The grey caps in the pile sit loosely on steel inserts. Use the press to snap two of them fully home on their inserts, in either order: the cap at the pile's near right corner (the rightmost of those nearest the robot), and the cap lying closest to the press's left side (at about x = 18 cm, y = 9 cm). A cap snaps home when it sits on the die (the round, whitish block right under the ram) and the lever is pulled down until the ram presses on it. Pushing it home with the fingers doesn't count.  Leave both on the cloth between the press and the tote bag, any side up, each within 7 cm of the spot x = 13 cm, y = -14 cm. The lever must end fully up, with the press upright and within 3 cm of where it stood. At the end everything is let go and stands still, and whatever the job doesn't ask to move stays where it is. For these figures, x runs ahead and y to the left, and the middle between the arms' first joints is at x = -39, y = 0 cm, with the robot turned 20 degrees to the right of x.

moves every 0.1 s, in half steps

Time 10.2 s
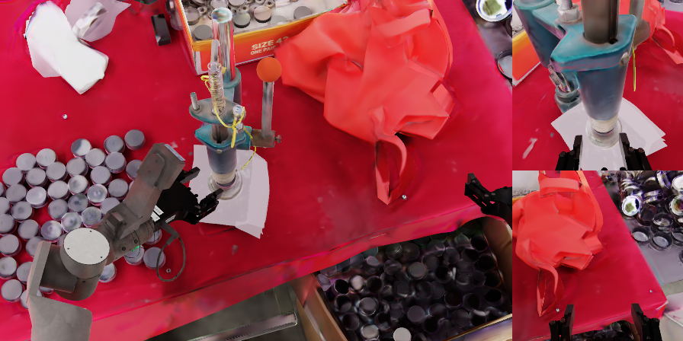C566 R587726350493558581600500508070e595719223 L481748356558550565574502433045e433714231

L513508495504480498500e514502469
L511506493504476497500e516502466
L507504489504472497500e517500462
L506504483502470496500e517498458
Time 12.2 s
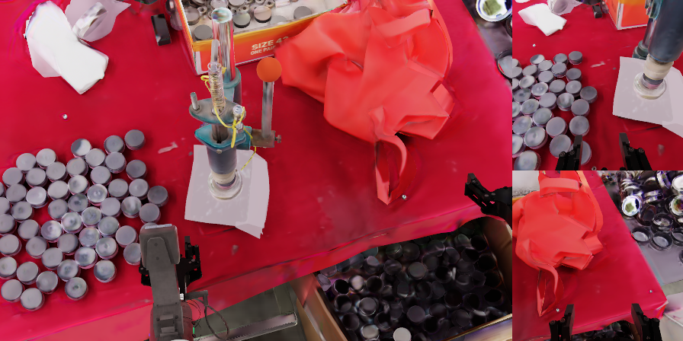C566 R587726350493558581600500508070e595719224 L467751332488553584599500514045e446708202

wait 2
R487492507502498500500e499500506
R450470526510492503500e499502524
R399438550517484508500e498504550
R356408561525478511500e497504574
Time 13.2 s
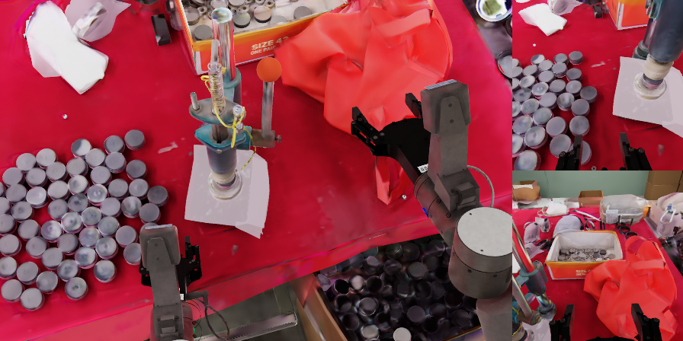C566 R537696363467533588594505534070e594718248 L467751332488553584599500514045e446708202

R331408484520474502500e497474592
R362428475516478498500e496472580
R398452476512482497500e499476560
R438472482508490497500e499484538
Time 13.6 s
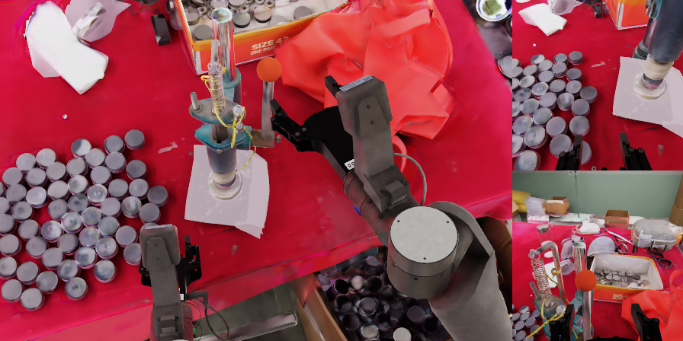C566 R512683359455525586589501546070e593713261 L467751332488553584599500514045e446708202

R475490493e500492518
R492496499
hold
hold
hold
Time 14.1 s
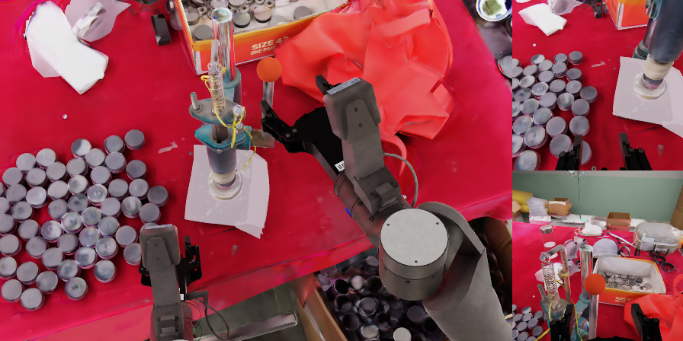C566 R510682359454524586588500547070e593712263 L467751332488553584599500514045e446708202

R488502517500500500476
R476502531500500500476
R467502540500498500484
R464500544
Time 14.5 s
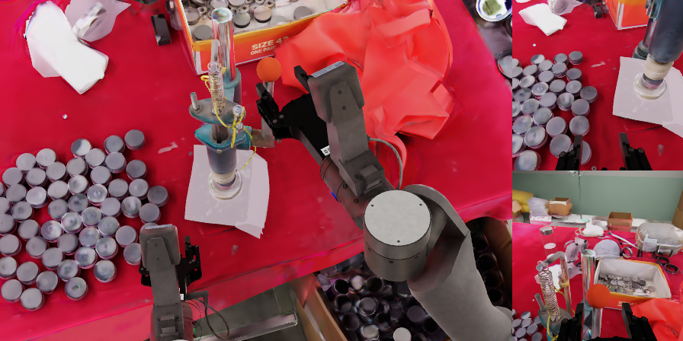C566 R507683364454524585588500547047e590711267 L467751332488553584599500514045e446708202

R471500541
R476500533
R483500520e499484526
R489498511e506486521
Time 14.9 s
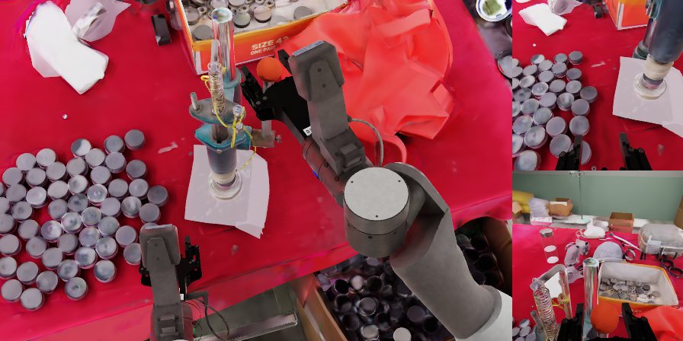C566 R501683370454524585588500548046e587708272 L467751332488553584599500514045e446708202

R497498506500500498460
R500500504500500500460
R500500502500500500466
R500500500500500500470
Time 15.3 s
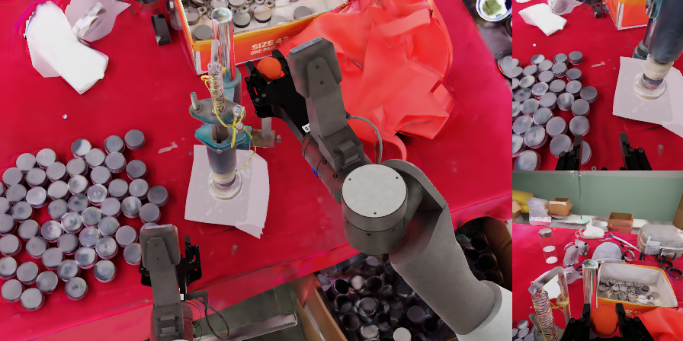C566 R501683371454524585588500547031e588707274 L467751332488553584599500514045e446708202

R500500500500500500470
R500500500500500500470
R499500488504500500490
R497500475510500499490
R495502455516500500490
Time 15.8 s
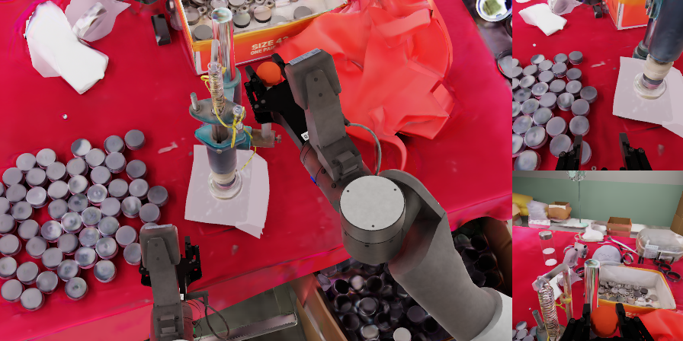C566 R501683368455520587588497547031e590708271 L467751332488553584599500514045e446708202

R493504439522500501490
R493510429524498499490
R491516424524498499490
R491524424526498499490
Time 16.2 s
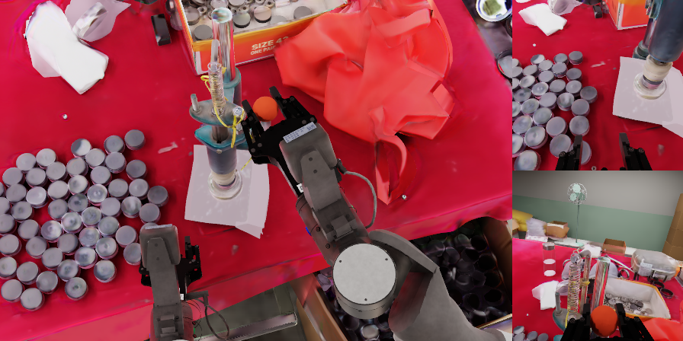C566 R500684356455503589589488545031e596711264 L467751332488553584599500514045e446708202

R491532424526498499490
R492526451514496500490
R492530453514496500490
R493538445522498499490
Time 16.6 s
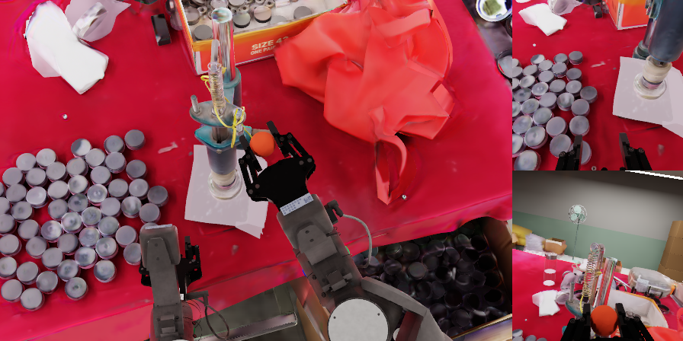C566 R500688345455489588588481543030e602712258 L467751332488553584599500514045e446708202

R493534457512498497490
R493538461512498497490
R492546453520498498490
R490560446522498499490
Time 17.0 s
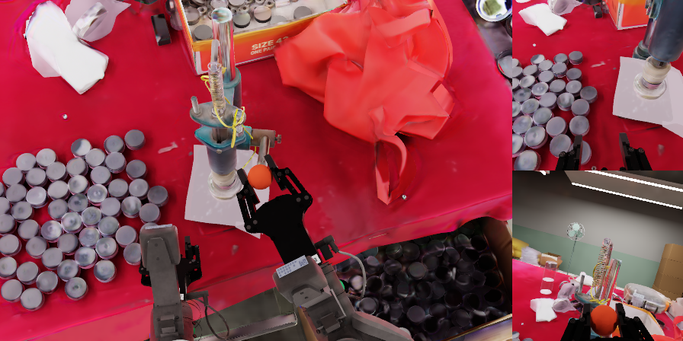C566 R499694337455476586588474539030e604713254 L467751332488553584599500514045e446708202

R492564451521496496490
R494546469510496497490
R493544477508498497490
R493544477512498497490
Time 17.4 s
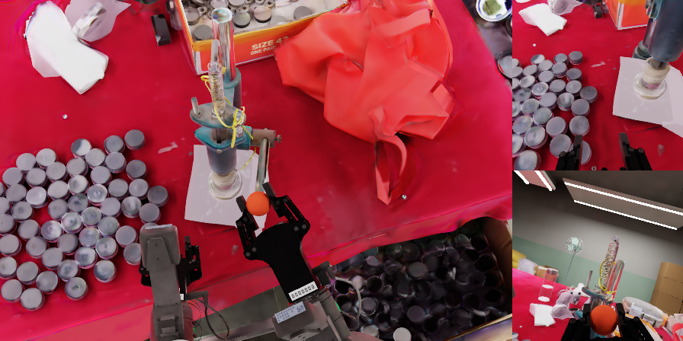C566 R499700332454465582588469536030e604714252 L467751332488553584599500514045e446708202

R492546479508498497490
R492542483506498497490
R492540485506498497490
R492538487504498497490
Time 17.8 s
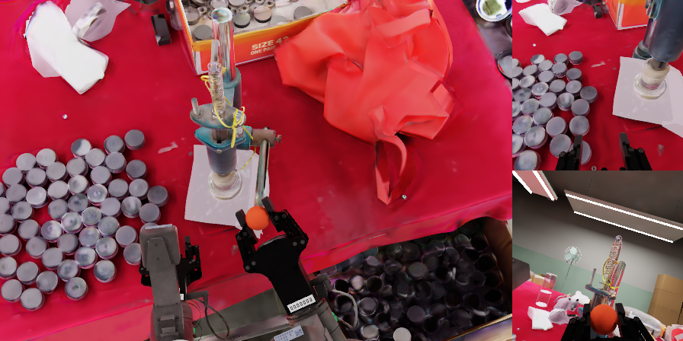C566 R498705329454459579588466534030e602714252 L467751332488553584599500514045e446708202

R491534489502498496490
R493530491502500496490
R493530493502500496490
R493530493502498496490
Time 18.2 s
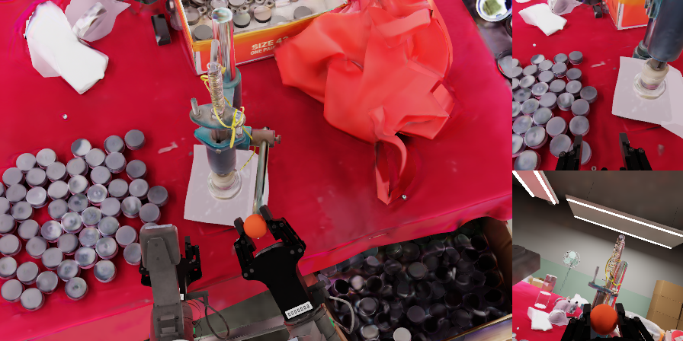C566 R498708327454456577588465533030e600715252 L467751332488553584599500514045e446708202

R495530493502498496490
R497524496
R496520498
R496516500
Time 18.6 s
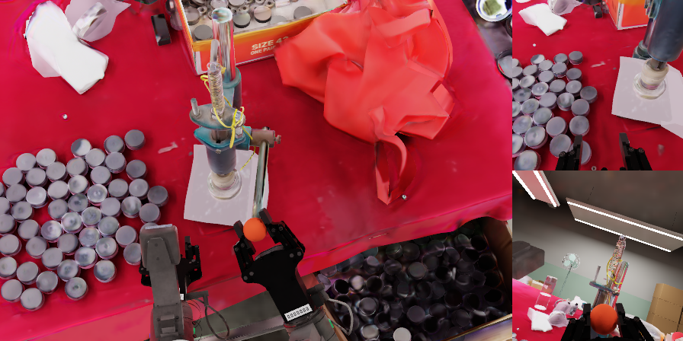C566 R498709327453454576588464532030e600715252 L467751332488553584599500514045e446708202

R496516500
R496516500
R496516500
R496516500
R496516500
R496516500
R496516500
R496516500
R496516500
R496516500
R496508502492500497490
R497500506490500497490
R499486510484500498490
R502474516482500498490
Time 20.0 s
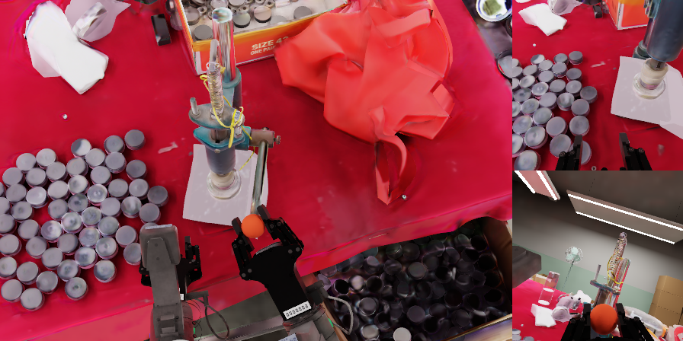C566 R497707328453460579587466535030e601715252 L467751332488553584599500514045e446708202

R505462525478500499490
R507456529476500499490
R507448539474502499490
R508444547474502501490
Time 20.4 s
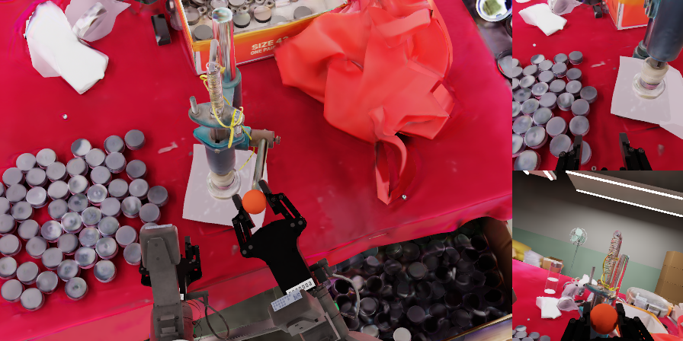C566 R497698334453476585587473541030e604714253 L467751332488553584599500514045e446708202

R510444554474502501490
R509448558474502501490
R508452563474502501490
R508458565474502501490
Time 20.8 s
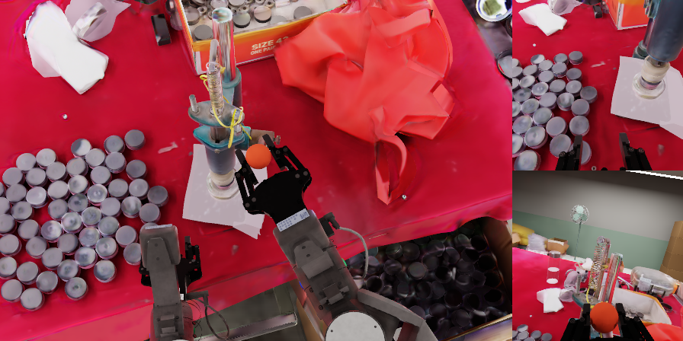C566 R499689346454493588588483545031e601713258 L467751332488553584599500514045e446708202

R508464569472500501490
R509468572472500501490
R507480543486502500490
R505484543488502501490
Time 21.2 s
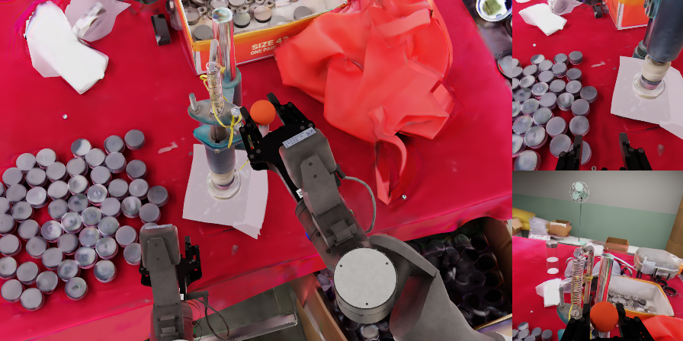C566 R500685357454508588588490547031e595711265 L467751332488553584599500514045e446708202

R505486555480500502490
R506488563478500501490
R505490557480502500490
R505494543486500500490
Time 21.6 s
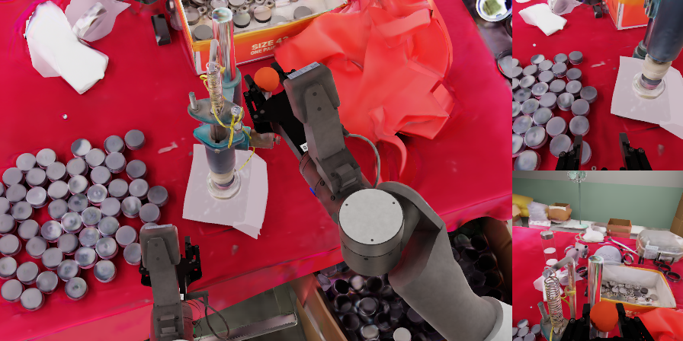C566 R501684368454521586588498547031e590709271 L467751332488553584599500514045e446708202

R502494532490500501490
R502494514496500502516
R500494502500500502516
R512498483500500502514
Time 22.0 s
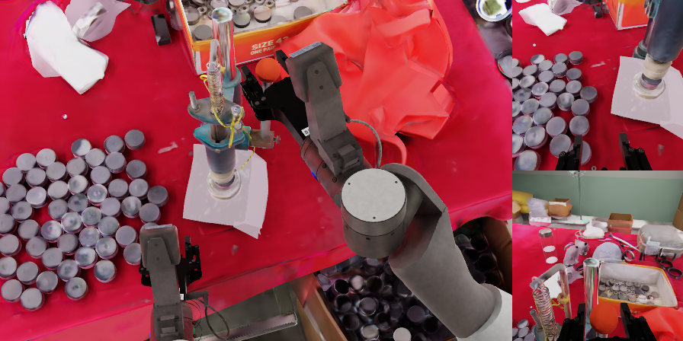C566 R501684370454524586588499547043e588708273 L467751332488553584599500514045e446708202

R522502466e530506483
R534510450e542512469
R539514440
R528514453
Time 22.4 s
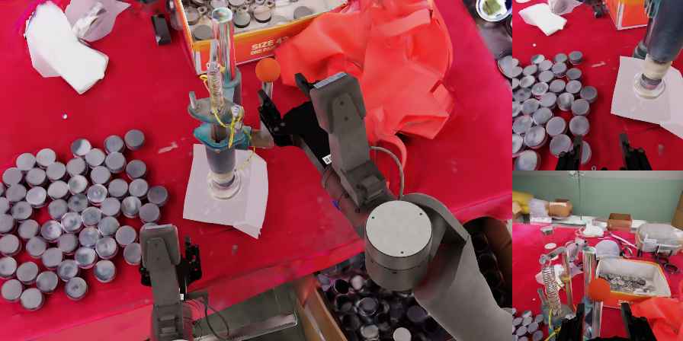C566 R507684362454523586588500547045e595710268 L467751332488553584599500514045e446708202

R525528459496500498500
R530538455
R524534465
R517548472496500498500
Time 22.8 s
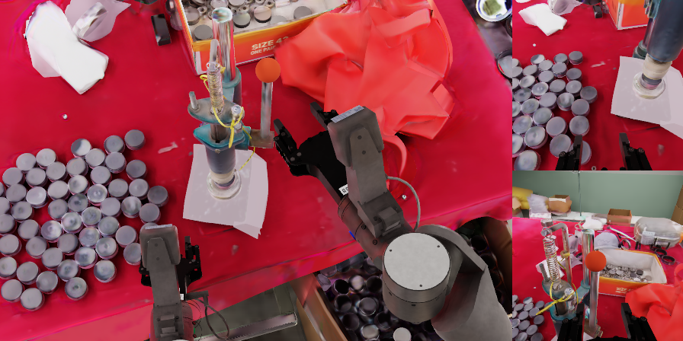C566 R512690354455525586588500547045e602712259 L467751332488553584599500514045e446708202

R515560474494500497500
R511556477494500497500
R502556484494500497500
R496566485
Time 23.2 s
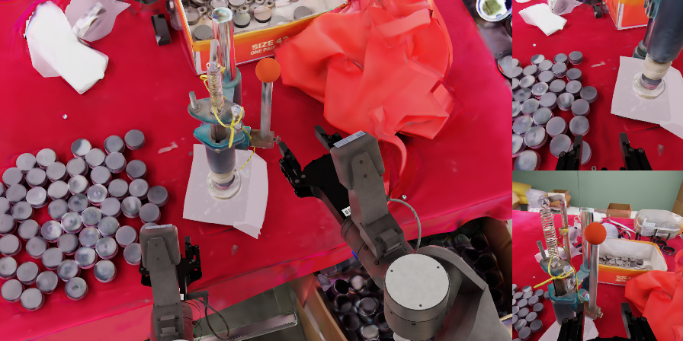C566 R514700350455527585588500547045e605712254 L467751332488553584599500514045e446708202

R495560489
R489562493494500497500
R480564498494500497500
R482556496494500497500
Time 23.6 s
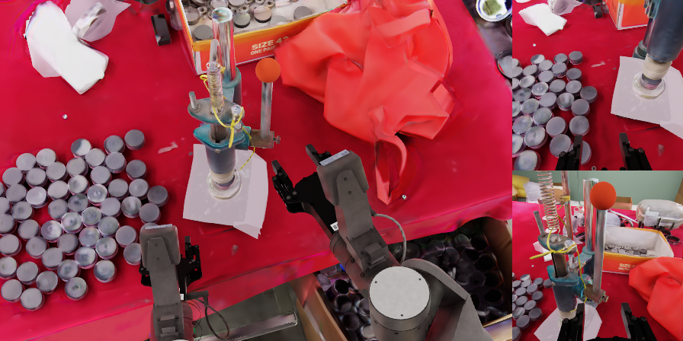C566 R512712350456531584589500546045e605713252 L467751332488553584599500514045e446708202

R476554497494500497500
R470560500
R474552499
R476554499494500497500
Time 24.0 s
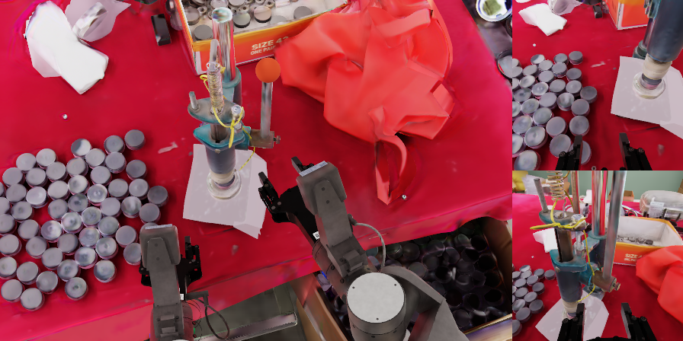C566 R507721350456533584589500546045e602714252 L467751332488553584599500514045e446708202

R469558502494500497500
R474550501
R474550501496500498500
R469558502
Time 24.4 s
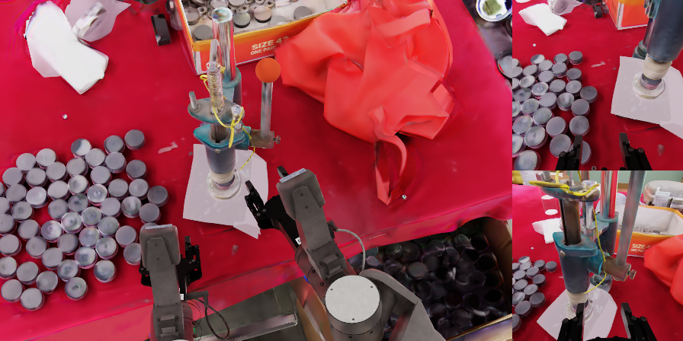C566 R502732351457535583589500546045e597716252 L467751332488553584599500514045e446708202

R474548501496500500500
R476550501494500497500
R471552503
R474548501
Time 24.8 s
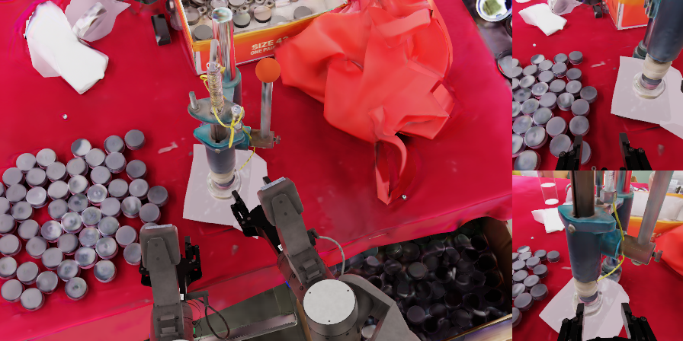C566 R497741351458538582589500545045e592717253 L467751332488553584599500514045e446708202

R480538502496498498500
R484532502
R483526504
R486522502
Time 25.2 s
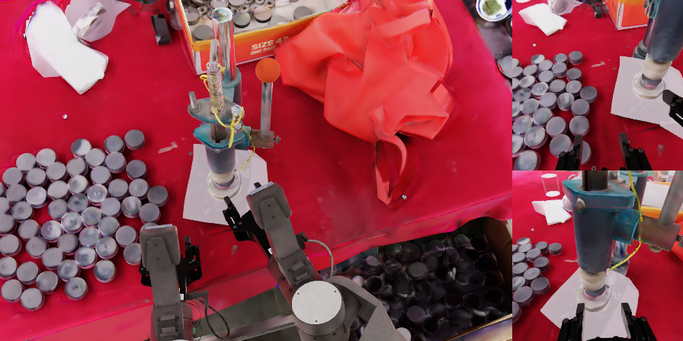C566 R494749352458540582589500546045e589717254 L467751332488553584599500514045e446708202

R488516501
R492514501
R492512501498500500500
R492512501
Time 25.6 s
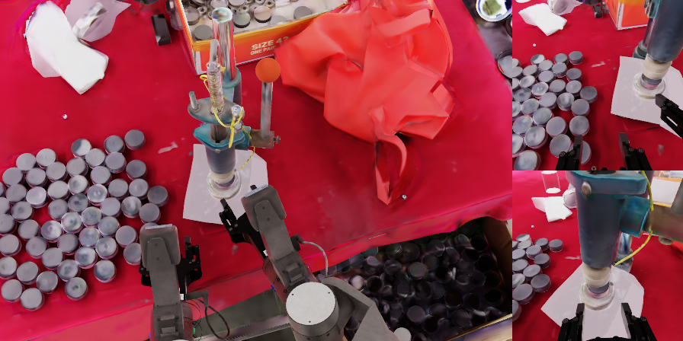C566 R492752352458540581589500546045e587717254 L467751332488553584599500514045e446708202

R492512501
R494512501
R494506499
Re503496510
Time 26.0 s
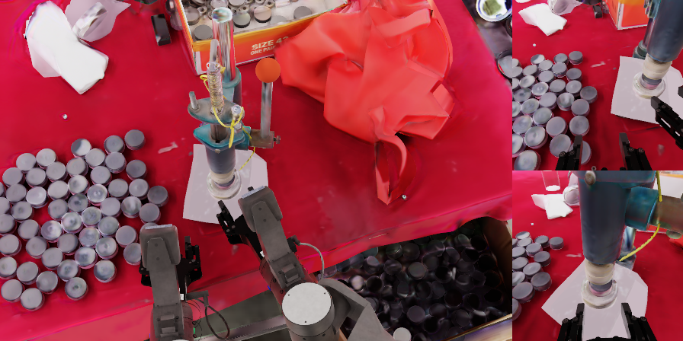C566 R491754352458541581589501546045e585717254 L467751332488553584599500514045e446708202

Re505496511
hold
hold
hold
R496502516
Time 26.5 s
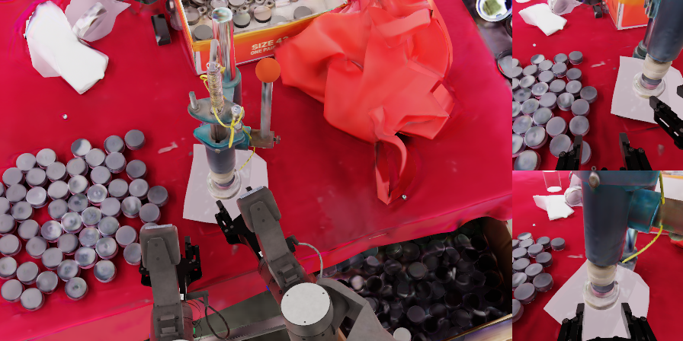C566 R491754352458541581589500546045e585717256 L467751332488553584599500514045e446708202

R488504529500502500500
R479500540
R477500544500502500500
R481500540
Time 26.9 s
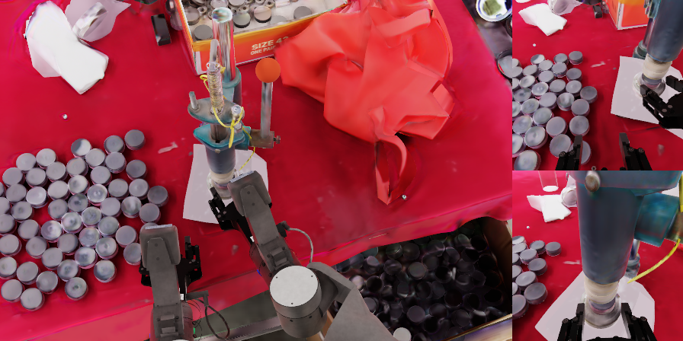C566 R488755358459541581589500545045e581715260 L467751332488553584599500514045e446708202

R484498532
R489498521500502500500
R494498513e495488524
R495496505500502502460e502490518
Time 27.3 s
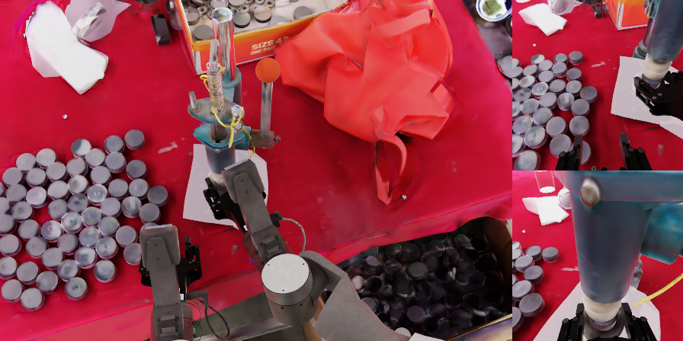C566 R486755363460541582590501544040e577714264 L467751332488553584599500514045e446708202

R498496504502500500460
R500500500500500500466
R500500500500500500467
R500498500500500500467
R506496487
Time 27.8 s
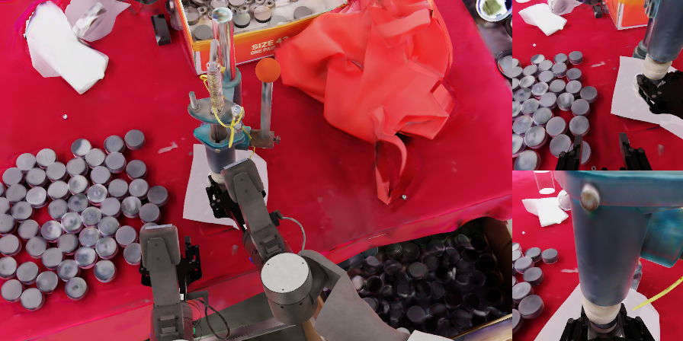C566 R485755363460541582590500544034e577713265 L467751332488553584599500514045e446708202

R511492473
R521494458
R528498449
R550504474500502500490
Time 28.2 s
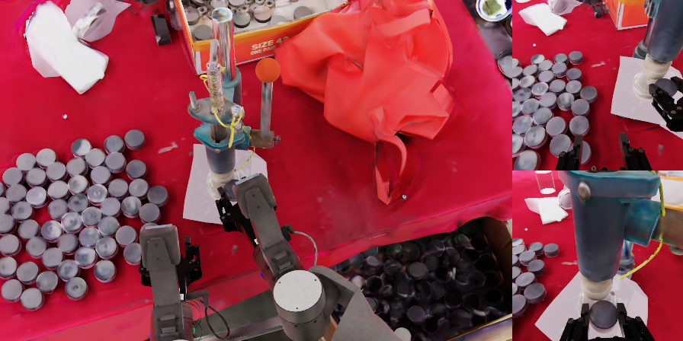C566 R491753356460540582590500543034e584715260 L467751332488553584599500514045e446708202

R564504502500506500490
R547502512
R542500519500506500490
R549502528498506502490e527492509
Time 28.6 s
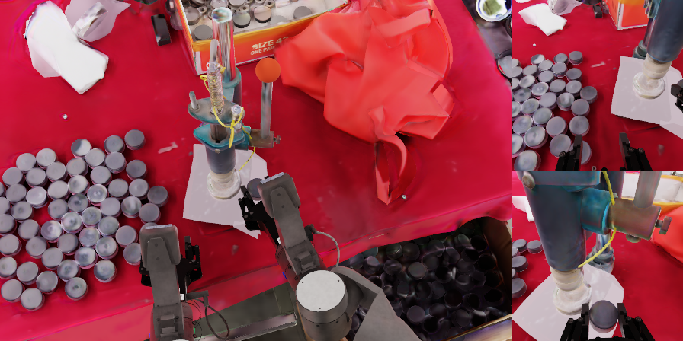C566 R499754358463541584591500541034e590715259 L467751332488553584599500514045e446708202

R547502528e525492509
R548498534502506498490
R552498538502506500490
R545500532
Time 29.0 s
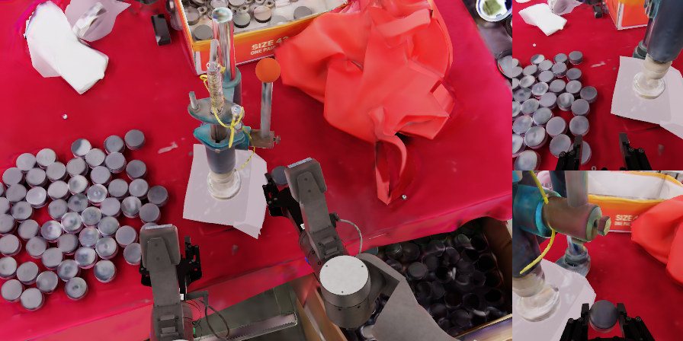C566 R510755365467541585593500537034e595713260 L467751332488553584599500514045e446708202

R540510535500506500490
R536518539
R527512529
R519514526
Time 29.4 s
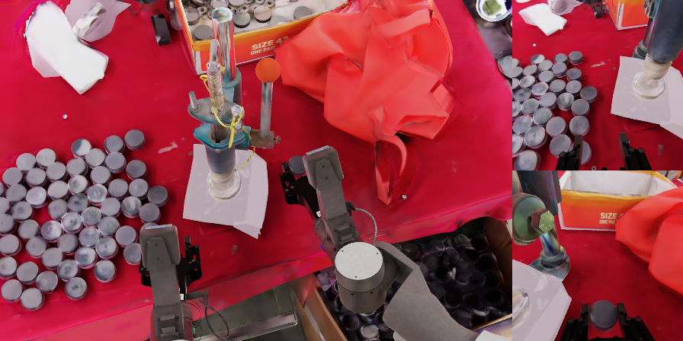C566 R516758370468541585594500535034e596712262 L467751332488553584599500514045e446708202

R513520526
R513518524
R508514519
R504512519
